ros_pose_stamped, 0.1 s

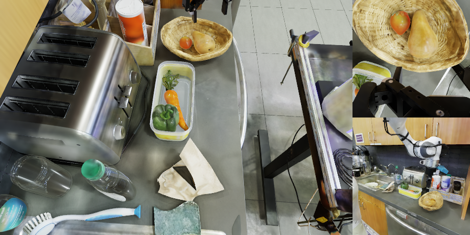R 438 -190 156, -8 7 -99, -93 -36 5, 87. Camera 497 376 607, 3 -46 -89, -100 -7 0
pose: {position: {x: 0.4381, y: -0.1902, z: 0.1560}, orientation: {x: -0.824, y: 0.564, z: 0.052, w: 0.007}}
gripper: {position: 0.0866}

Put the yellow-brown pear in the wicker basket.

pose: {position: {x: 0.4296, y: -0.1884, z: 0.1580}, orientation: {x: -0.819, y: 0.572, z: 0.055, w: -0.009}}
gripper: {position: 0.0863}
